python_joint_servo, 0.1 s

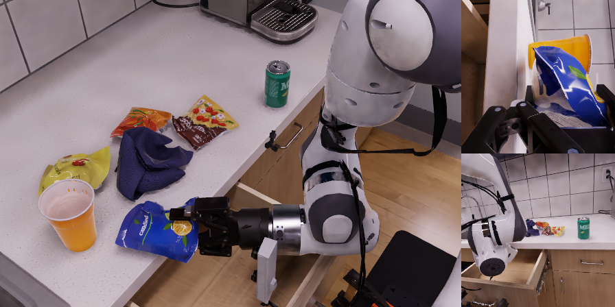R joints -19 20 3 -158 129 94 -90, 489 69 240, 82 57 -4, 4 1 100, 68. Camera 93 427 949, 43 -56 -71, -79 -61 0
arm.servo_j([-0.332, 0.349, 0.045, -2.757, 2.249, 1.645, -1.578])
arm.gripper.move(0.068)

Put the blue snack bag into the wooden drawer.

arm.servo_j([-0.331, 0.267, 0.049, -2.796, 2.254, 1.671, -1.547])
arm.gripper.move(0.067)
